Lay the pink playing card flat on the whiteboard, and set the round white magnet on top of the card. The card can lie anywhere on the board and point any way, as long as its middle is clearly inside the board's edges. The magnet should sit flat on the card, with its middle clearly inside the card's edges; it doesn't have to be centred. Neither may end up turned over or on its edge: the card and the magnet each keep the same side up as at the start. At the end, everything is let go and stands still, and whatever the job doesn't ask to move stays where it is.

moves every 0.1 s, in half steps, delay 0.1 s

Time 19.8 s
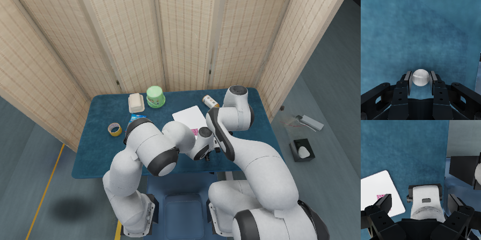C557 R555723370501600498505498400085e558637253 L536790364510599501511500401027e471644315

L485448528
L480446537
L482448533
L490470518
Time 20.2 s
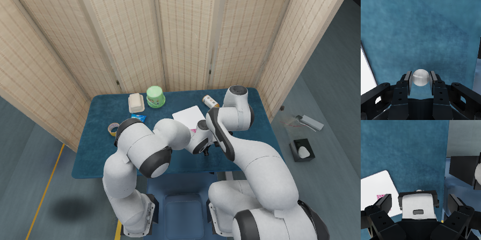C557 R555723370501600498505498400085e558637253 L534781369510600501511500401027e465640313

L497490505
L501506498
L501504498
hold
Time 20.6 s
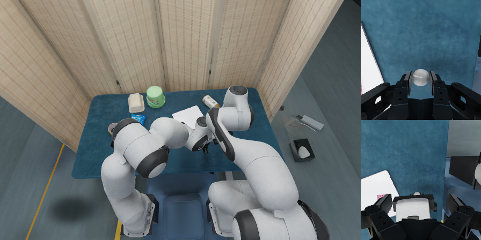C557 R555723370501600498505498400085e558637253 L532778371509600500511499401027e463639312

hold
hold
L494504524e503504511
L475514582e508518539
L448528654e512536577
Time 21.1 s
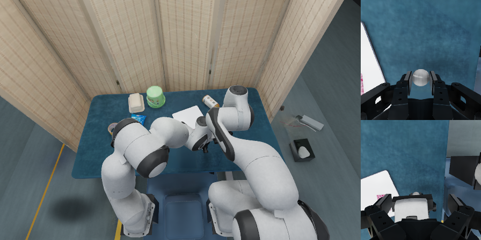C557 R555723370501600498505498400085e558637253 L532778372510600501511500401027e463639312

L421540689e507550600
L420538663e496550591
L449526597e493532558
L487508532e496512520
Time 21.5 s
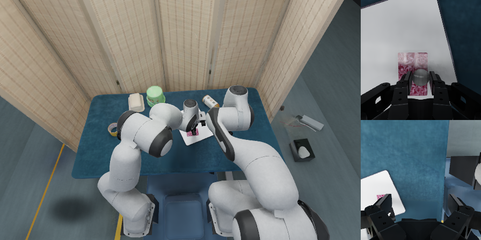C557 R555723370501600498505498400085e558637253 L515785408509600501511500401027e464648330

L508500498
L507498492
hold
L496500500
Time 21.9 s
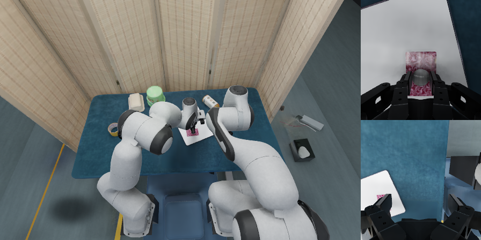C557 R555723370501600498505498400085e558637253 L515786410509600501511500401027e464649333

hold
hold
hold
hold
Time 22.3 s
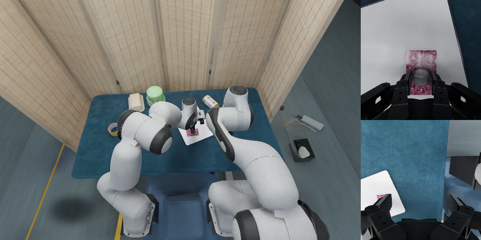C557 R555723370501600498505498400085e558637253 L515786410509600500511499401027e463649333

hold
L500508500
L500516500501500498490
L500518500
L501516503
L501508503
L503506504
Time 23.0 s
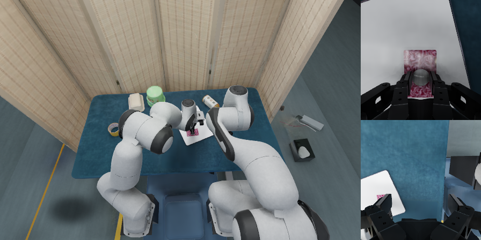C557 R555723370501600498505498400085e558637253 L515788410510599501511500401027e464650334

L501506503500500500540
L501504503500500500540
L503494504501500498540
L503486504501500498540
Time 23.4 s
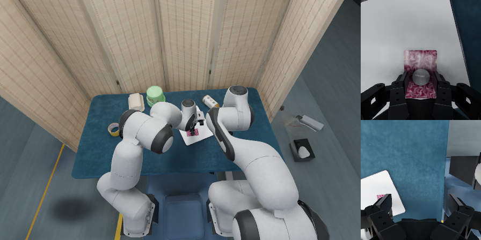C557 R555723370501600498505498400085e558637253 L515789410510599501511500401043e464650333

L501442503500500500537
L498402499499500502528
L496378498499500502519
L495386497499500502509
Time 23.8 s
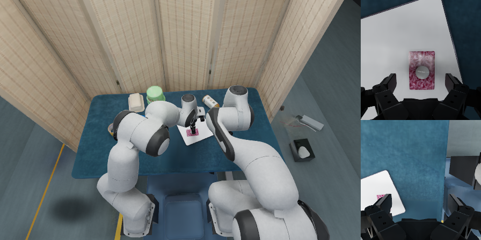C557 R555723370501600498505498400085e558637253 L516774410511599501510500401080e460645329

L496446498
L497488501
L499514502
L500508504
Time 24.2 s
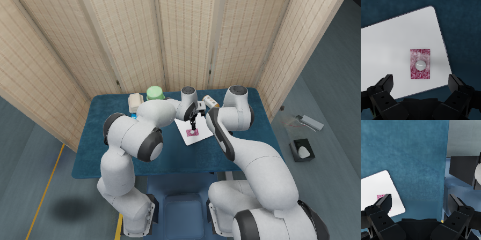C557 R555723370501600498505498400085e558637253 L515764410510599500510499401085e456640322

L501498503
hold
hold
hold
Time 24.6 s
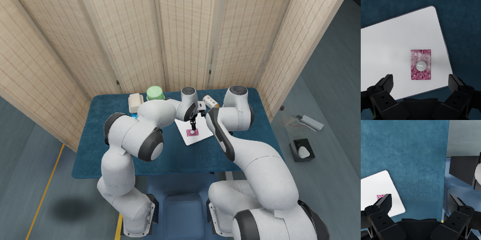C557 R555723370501600498505498400085e558637253 L515764410510599500510499401085e456640323

hold
hold
hold
hold
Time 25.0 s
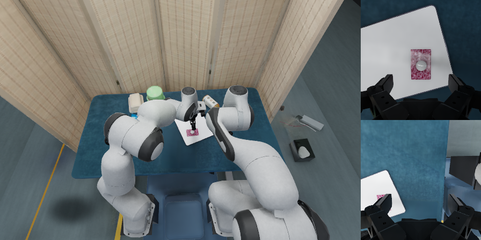C557 R555723370501600498505498400085e558637253 L515764410510599501511499401085e456640323

hold
hold
hold
hold
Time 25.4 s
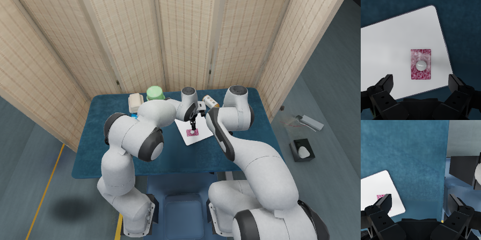C557 R555723370501600498505498400085e558637253 L515764410510599501511499401085e456640323

hold
hold
hold
hold
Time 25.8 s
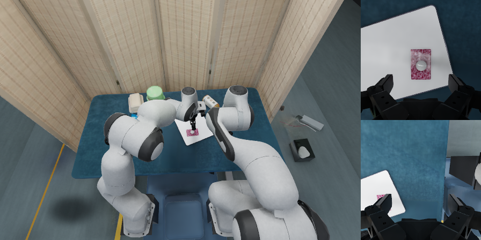C557 R555723370501600498505498400085e558637253 L515764410510599501511499401085e456640323

done
